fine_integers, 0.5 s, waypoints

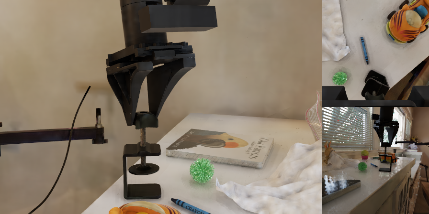R 390 100 119, 13 -20 -97, -86 -51 -1, 35. Camera 421 -465 253, 0 98 -21, 100 0 0
38968,9957,11939,26190,-14937,3167,3474

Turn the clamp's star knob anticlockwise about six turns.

38931,9859,12241,30877,-2282,3233,3532
